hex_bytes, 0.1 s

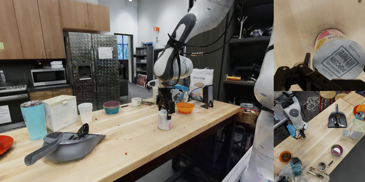R 142 321 708, 0 100 0, 34 0 -94, 88. Camera 385, -1 24 97, 100 2 0

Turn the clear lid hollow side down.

800800800800800800006
